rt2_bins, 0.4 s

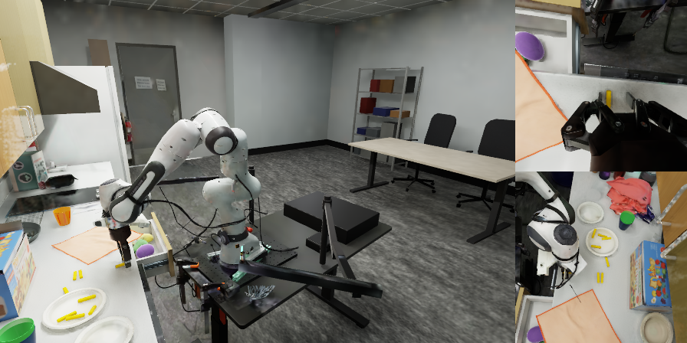R 439 -135 17, -3 3 -100, 10 99 3, 58. Camera 701 971 716, -63 -72 -30, -75 66 0

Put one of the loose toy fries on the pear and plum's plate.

0 128 128 124 128 128 129 87
